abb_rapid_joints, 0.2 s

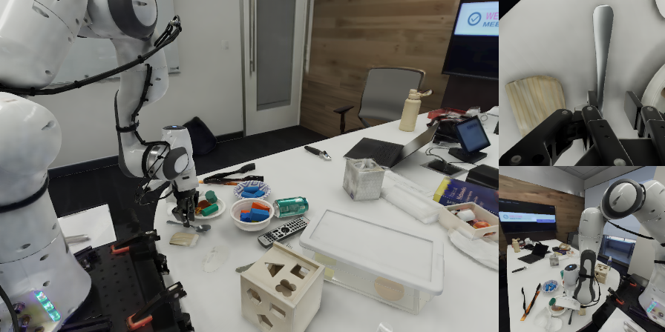R joints 40 47 -1 -131 -4 178 92, 369 297 22, 1 0 -100, 77 63 1, 33. Camera 136 -521 646, 45 77 -45, 86 -51 -1
MoveAbsJ [40.4,47.1,-1.5,-131.1,-3.7,178.5,92.5], vmax, fine, tool0;
g_MoveTo 33.2;

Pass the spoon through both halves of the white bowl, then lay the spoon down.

MoveAbsJ [39.9,47.1,-1.1,-131.6,-3.9,177.8,92.0], vmax, fine, tool0;
g_MoveTo 33.3;
